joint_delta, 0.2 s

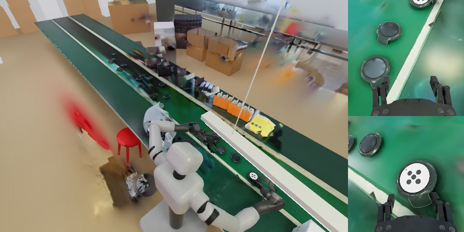R joints 34 27 -2 -57 0 45 65, 575 -271 32, 48 63 -62, 51 -77 -39, 67. L joints -73 57 85 -96 -63 27 -27, 499 97 130, 35 -68 -64, -89 -46 0, 72. Camera -299 -321 1348, 45 55 -70, 77 -64 0

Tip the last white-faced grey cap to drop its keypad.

R472499509458504518493499 L500500500500500500500501
